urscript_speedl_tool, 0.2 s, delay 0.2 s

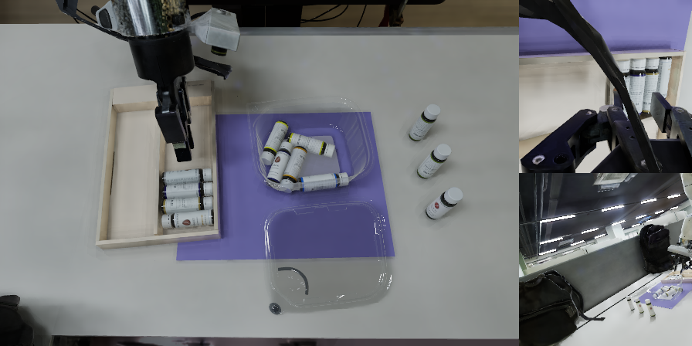R -115 482 279, 9 86 -51, 8 -52 -85, 28. Camera 553, -1 90 44, 100 1 0

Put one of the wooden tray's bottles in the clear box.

speedl(in_tool([0.000, 0.000, 0.000, -0.01, -0.01, -0.01]), a=5)
rq_move(165)
